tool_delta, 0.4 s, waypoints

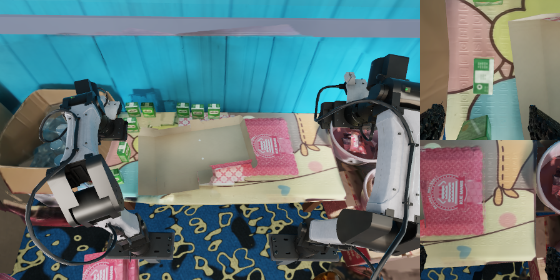R 363 536 421, 2 88 47, 100 0 -3, 94. L -311 687 465, -1 96 30, 100 1 -1, 67. Camera 854, 1 83 55, 100 -1 0

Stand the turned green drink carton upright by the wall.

R500500500500500500501 L514503492521518461501
